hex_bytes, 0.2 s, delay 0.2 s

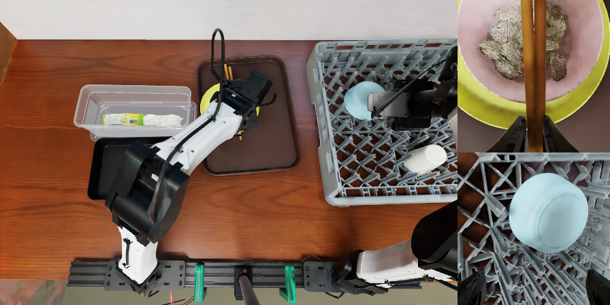R 411 613 338, -2 89 45, -2 -45 89, 69. L 21 707 350, -1 91 42, 99 -5 13, 12. Camera 792, 0 94 33, 100 0 0

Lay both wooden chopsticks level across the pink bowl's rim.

8008008008008008003AB7FE804803800800800FFF
